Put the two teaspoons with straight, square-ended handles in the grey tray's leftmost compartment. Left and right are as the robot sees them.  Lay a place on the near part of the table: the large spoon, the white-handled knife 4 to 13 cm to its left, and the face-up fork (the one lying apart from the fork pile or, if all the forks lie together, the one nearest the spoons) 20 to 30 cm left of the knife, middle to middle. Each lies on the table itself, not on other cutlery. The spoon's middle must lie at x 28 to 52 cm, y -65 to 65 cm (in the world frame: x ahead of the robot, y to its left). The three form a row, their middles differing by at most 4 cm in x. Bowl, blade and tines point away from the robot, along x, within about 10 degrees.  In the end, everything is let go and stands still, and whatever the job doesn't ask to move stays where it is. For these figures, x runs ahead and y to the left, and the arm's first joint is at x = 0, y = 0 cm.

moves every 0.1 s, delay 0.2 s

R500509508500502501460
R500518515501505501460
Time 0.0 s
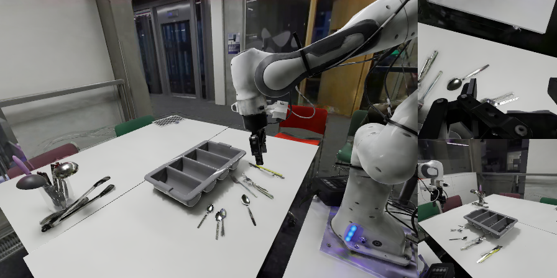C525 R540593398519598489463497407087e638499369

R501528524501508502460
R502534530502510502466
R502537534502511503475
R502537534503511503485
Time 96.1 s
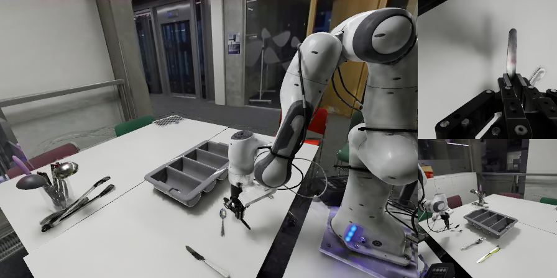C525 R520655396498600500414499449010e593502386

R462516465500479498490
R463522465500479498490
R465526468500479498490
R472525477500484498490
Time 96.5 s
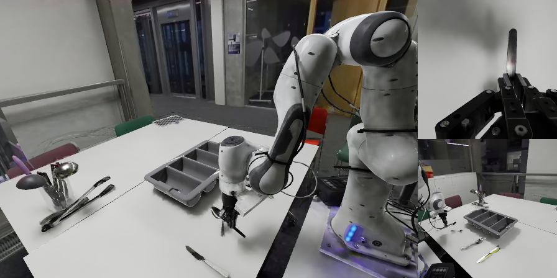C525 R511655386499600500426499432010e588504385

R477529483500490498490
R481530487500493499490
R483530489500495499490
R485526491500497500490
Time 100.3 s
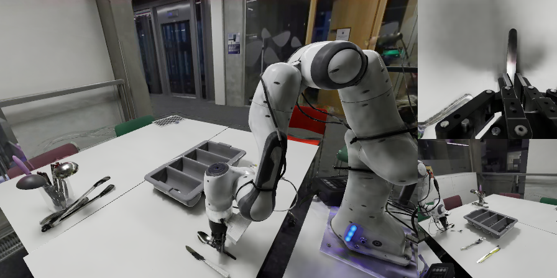C525 R500673377500600500439500420010e568516385

R501499500500500500518
R501499500500500500509
R501499500
R502499500
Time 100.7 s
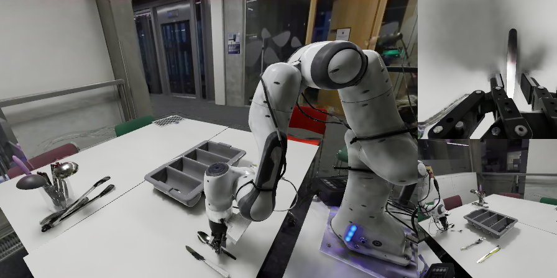C525 R500673377500600500439500420029e568516385

R501499500
R501498500
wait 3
R501486500
R500474500
R501461500500500500540
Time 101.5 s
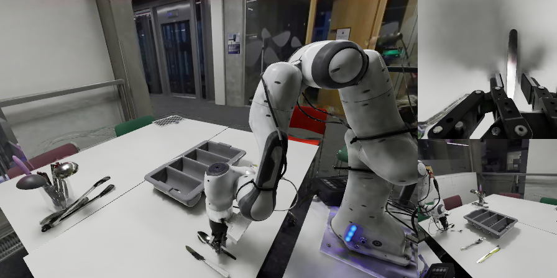C525 R501672377500600500439500420029e569515385

R503452500499500499540
R505447499499500498540
R507446499499500498540
R507447499499500497537
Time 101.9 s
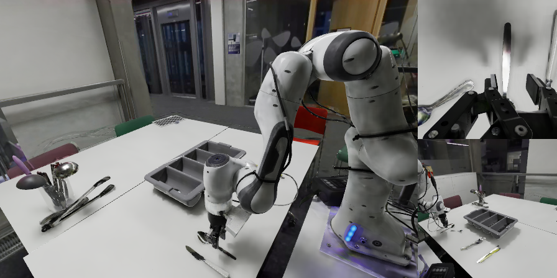C525 R499662377498600501440500420046e575511384

R507448499498500497528
R507449498498500498519
R506450499498499498509
R506450498498499498500
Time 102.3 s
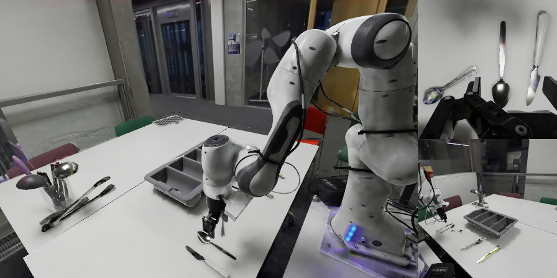C525 R499647377498600502439501421082e587504382

R506450498498500498500
R504454498498500498500
R503457497497500498500
R501471497497499498500
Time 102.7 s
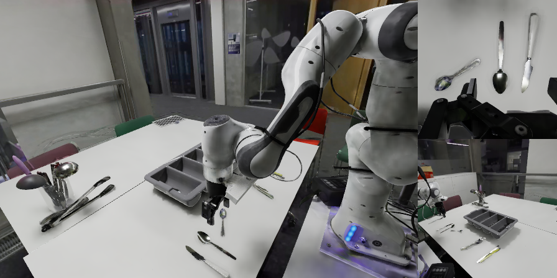C525 R500632378498600502439501421087e598500381

R499483497497499498500
R499494497497499498500
R498499496497500497500
R498500496497500497500
